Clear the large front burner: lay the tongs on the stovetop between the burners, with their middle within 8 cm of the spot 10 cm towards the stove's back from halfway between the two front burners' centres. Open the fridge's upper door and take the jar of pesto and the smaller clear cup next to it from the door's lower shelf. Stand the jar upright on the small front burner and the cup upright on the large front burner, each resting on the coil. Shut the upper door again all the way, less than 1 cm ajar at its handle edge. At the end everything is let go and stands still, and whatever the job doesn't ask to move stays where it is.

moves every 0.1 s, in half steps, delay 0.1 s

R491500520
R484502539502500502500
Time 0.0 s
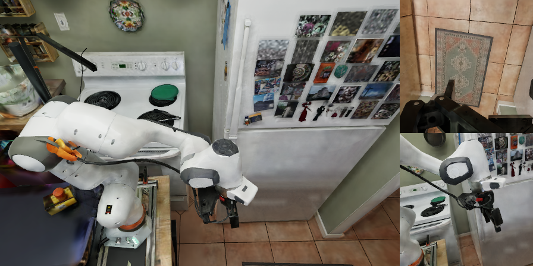C546 R531698334515598488491514599088e405602349

R467502579503502504500
R452500610505504505500
R435496639505504507500
R423494655508506509500
R418494660508506509500
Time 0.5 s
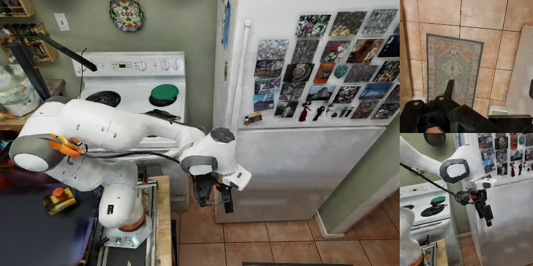C546 R525700354510599490491511599088e403603349

R416494661508506509500
R418496660508506509500
R420498660508506511500
R422498658508506513500
R424494659508508513500
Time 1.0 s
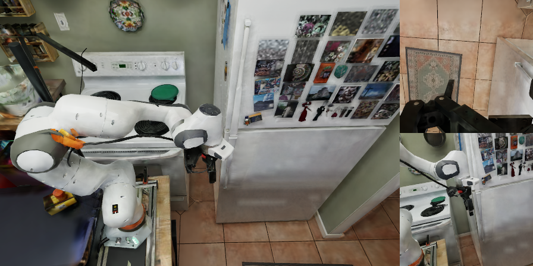C546 R510701386503600495492505600088e400604348

R429492663509508515500
R431492666507508517500
R434494668503508520500
R436496669502508522500
R437496673500508524500
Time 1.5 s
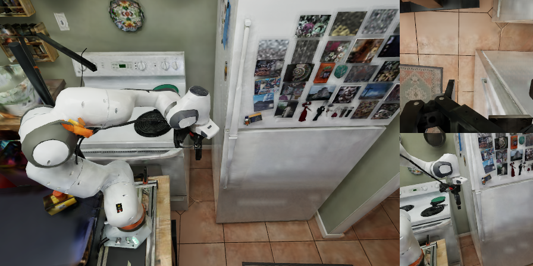C546 R496701416496600500495500600088e405602349

R437496675501508526500
R435496678499508527500
R436494680499508529500
R436494682499508529500
R436494682499508531500
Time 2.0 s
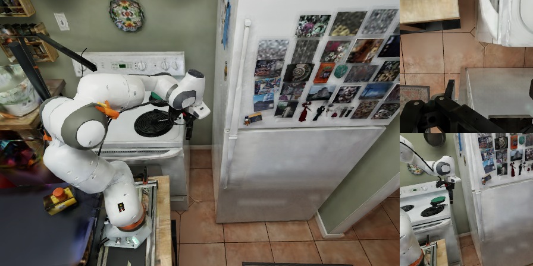C546 R483701447485599500499500600088e421600359

R436494682499506531500
R436494682500506533500
R438494683497506531500
R444496680497506531500
R452498669497506527500
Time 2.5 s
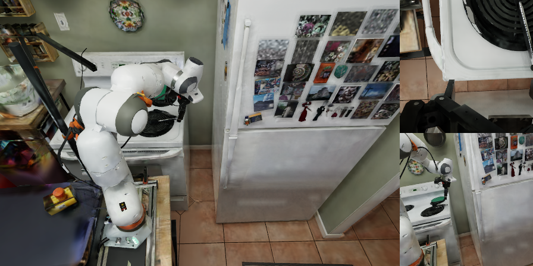C546 R470700479469595503502498600088e442603372

R458498657496506525500
R471498625495504519500
R481496601495504515500
R493494562496502511500
R500492535495502507500
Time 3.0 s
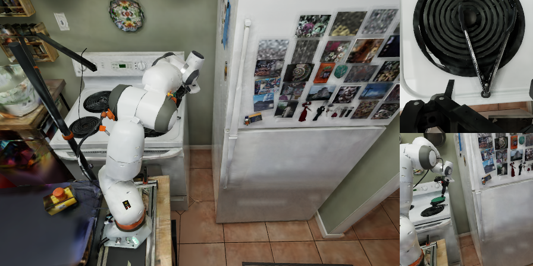C546 R463702501458591503505498600088e457612385

R505490515
R505488507
R503488504
R500490502
R500492502
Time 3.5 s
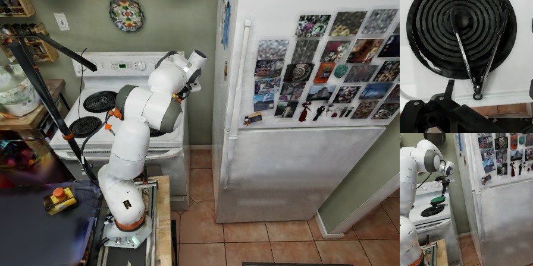C546 R463701503457590503505500600088e460615388

hold
hold
hold
hold
hold
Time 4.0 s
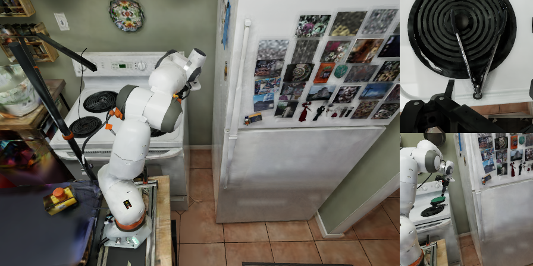C546 R463700504457590502505501600088e460616389

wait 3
R491520497
R483540495
R468574493
R457604495502504498500
R453616496504504497500
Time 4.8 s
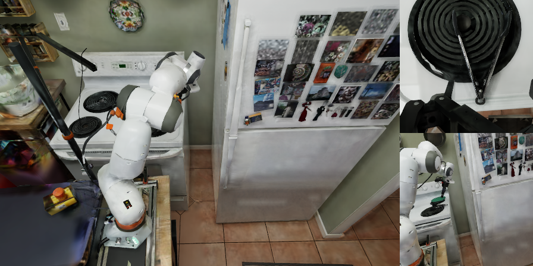C546 R460707503456590500505502600088e460617390

R452616494504504497500
R464594494503504495500
R475574496503504495500
R484558499503504495500
R488548500503504495500
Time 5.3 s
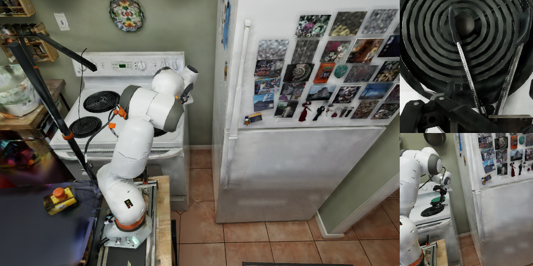C546 R451724502456590500505502600088e461619392

R496536501503504495500
R502524500503504495500
R508516499503504495460
R510510498503504495460
R510510498503504495460
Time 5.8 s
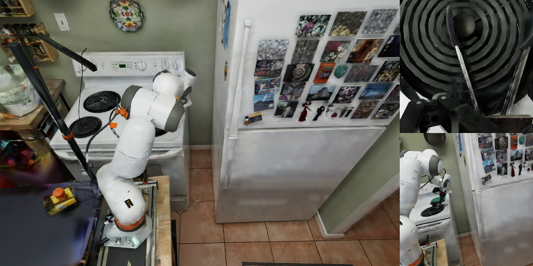C546 R450727503455589500505502600075e461620393

R510510498503504495460
R508510497503502495460
R505506493501502496460
R501502494501500496460
R501500494502500498466
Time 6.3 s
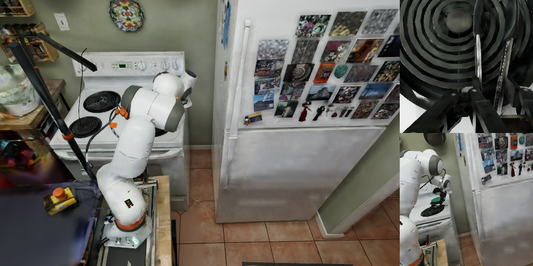C546 R451728503457590503507500600024e461619393

R499502494500500498476
R499502496500500500481
R499502496500500500481
R499502496500500500481
R499502496
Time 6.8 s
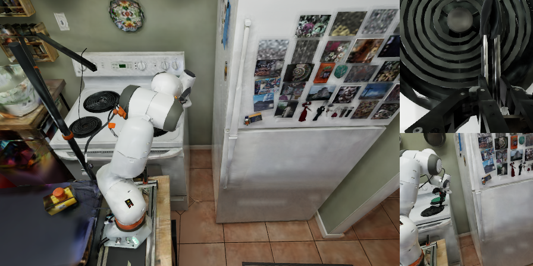C546 R451728503458591503507500600019e460619393

R499502496
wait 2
R498480498
R498458500
R492434501500498502490
R485412505498496502490
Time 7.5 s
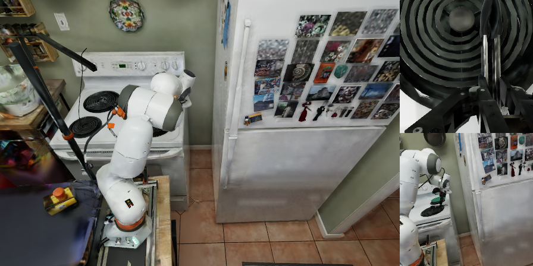C546 R451727502459591503507500600019e459618392

R461412509498488502490
R440420517499482504490
R403440527499472504490
R378458535499466504490
R353472542499456504490
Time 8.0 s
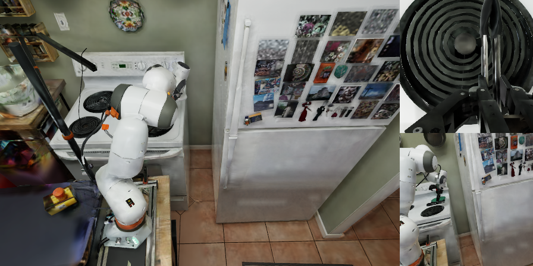C546 R439717503459591498497500600019e454616393

R338480550501448504490
R331486558499446504490
R330490564499444506490
R339490565499446506490
R345490567499448508490
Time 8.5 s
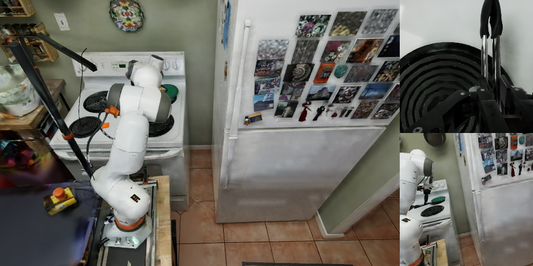C546 R405716508463592485465501594019e447622403

R371494563497454509490
R393498561497462509490
R430514553497472507490
R458528548497480507490
R488544539497488507490
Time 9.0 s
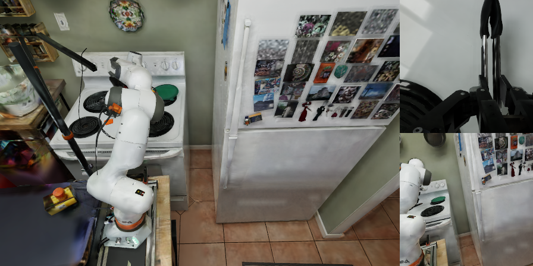C546 R382719514467591476444501583019e439634416

R505556532499492504490
R517550526
R517540526
R513528528
R509522529
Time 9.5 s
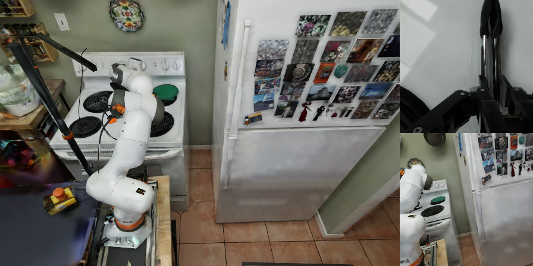C546 R381729514467590473441502581019e438641420

R509512529
R509504527
R511498527
R511496527
R511494527
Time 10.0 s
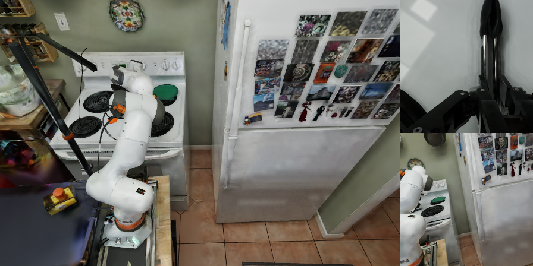C546 R381732515467590473441502581019e438642421

R511494527
R508496525
R505498517
R499498508
hold
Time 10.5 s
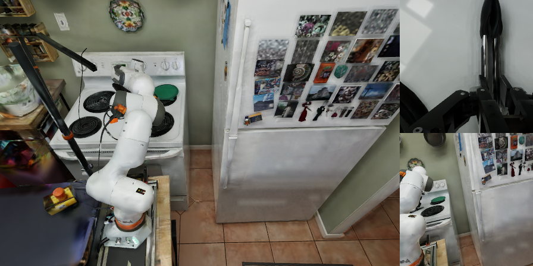C546 R383731518466591476441500581019e438643422

R495496497
R497494492
R501494492
R503496493
R503498495
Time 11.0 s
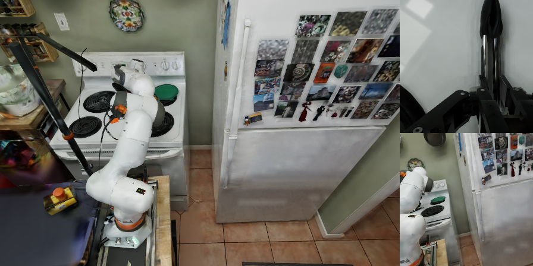C546 R382731518466591475440500580019e438644422

R503498495
R504498497
R504498497
hold
R502498498500502500540
R502498498500502500540
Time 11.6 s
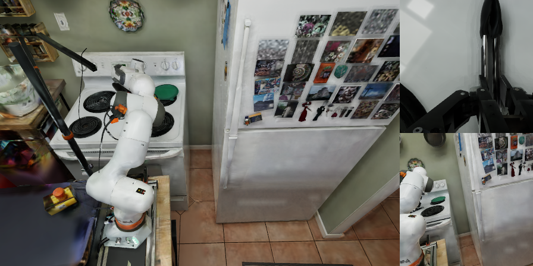C546 R382731518466591475441500580020e438644422

R500500498500502500540
R499500496500502500540
R499500496500502500539
R499500496500500500529
R499502496500502500520
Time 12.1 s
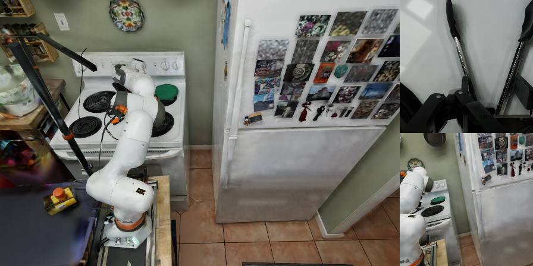C546 R382731518466590475441500580068e438644422

R499502496500502500510
R509478505
R517452513
R524432520
R526418522
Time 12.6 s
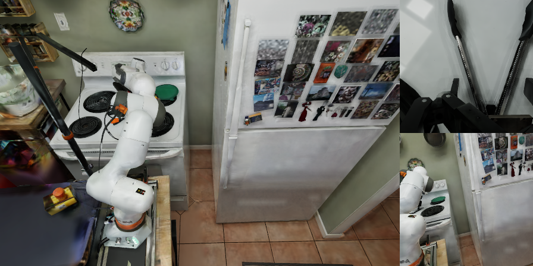C546 R384727519466591476441500581078e439643422

R517438517
R506462511
R497486505
R492498503
R492498501
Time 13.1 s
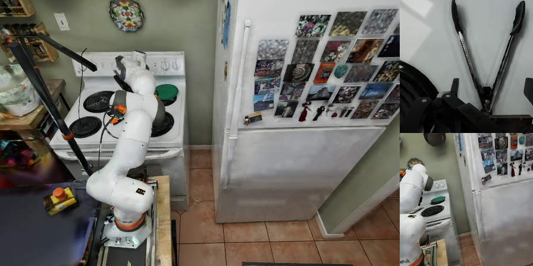C546 R388720521467591476442500581078e439642421

R492498503
R493498505
R495500507
R495504507
R499506506
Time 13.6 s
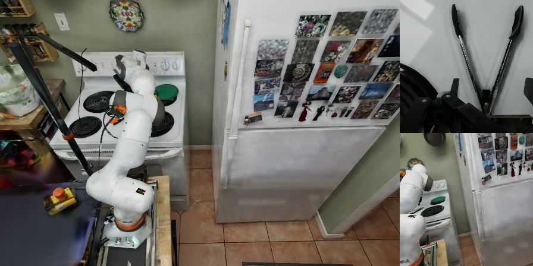C546 R386719520465590475441500581078e438643421

R501506504
R502504502
hold
hold
hold
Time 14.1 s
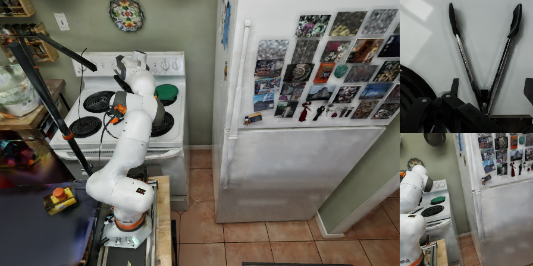C546 R386720521465590475442500581078e438643422

hold
R506494499e500498498
R516482501504496499500e505486493
R535462504508496501500e513470481
R558440506514496500500e523448468
R584416504520496501500e532424450
R607396498526496498500e538402428
R627386486532496495500e541382408
